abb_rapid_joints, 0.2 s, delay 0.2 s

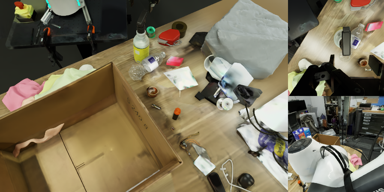R joints 5 -9 47 -137 7 130 75, 294 380 298, 0 0 -100, 47 88 0, 67. Camera 876 348 739, -45 3 -89, 7 100 0
MoveAbsJ [4.8,-8.5,47.2,-137.0,6.8,130.2,74.5], vmax, fine, tool0;
g_MoveTo 66.6;

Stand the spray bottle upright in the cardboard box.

MoveAbsJ [3.6,0.4,49.2,-141.6,-2.7,141.1,80.7], vmax, fine, tool0;
g_MoveTo 66.4;
